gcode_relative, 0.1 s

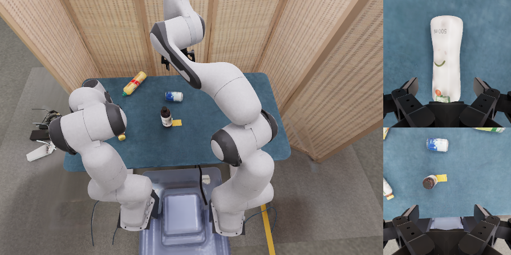R 514 47 500, 0 0 -100, 7 -100 0, 85. L 451 460 109, 0 0 -100, 49 -87 0, 85. Camera -162 -34 1205, 47 1 -88, 5 -100 2

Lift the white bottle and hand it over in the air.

T1 G91 G1 X0.1 Y-0.4 Z0.3 A0.0 B-0.1 C0.1 S85.0
T2 G91 G1 X0.1 Y-0.5 Z0.0 A0.0 B0.0 C0.0 S84.8
